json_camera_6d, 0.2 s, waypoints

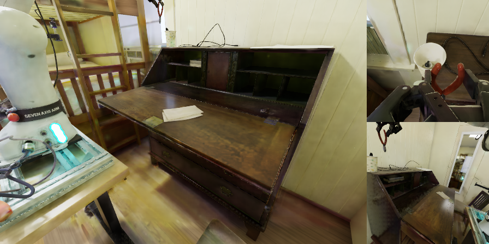R -158 -780 984, 44 30 85, 81 27 -52, 48. Camera 282, -2 -88 -47
{"arm": {"position": [-0.158, -0.780, 0.984], "rotation": [0.381, -0.916, 0.127, 0.814, 0.267, -0.516], "gripper": 0.048}}

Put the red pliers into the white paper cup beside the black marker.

{"arm": {"position": [-0.148, -0.785, 0.993], "rotation": [0.376, -0.924, 0.061, 0.782, 0.282, -0.556], "gripper": 0.007}}
